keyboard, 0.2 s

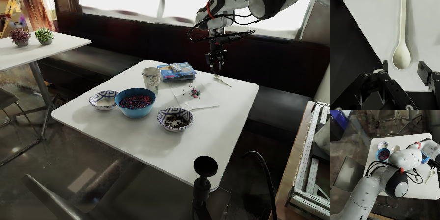R 298 473 1092, 11 97 -20, -89 1 -45, 53. Camera 525, 0 57 82, 100 0 0

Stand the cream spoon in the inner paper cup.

> a1 r1 x1
